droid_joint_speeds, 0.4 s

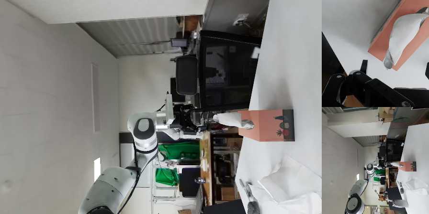R joints -5 55 2 -56 0 114 -75, 796 -57 291, 7 0 -100, -93 35 -6, 84. Camera 97 -609 421, 82 57 8, 5 7 -100

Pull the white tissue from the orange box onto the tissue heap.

[0.01, 0.14, -0.01, -0.03, -0.01, 0.17, 0.00, 0.47]
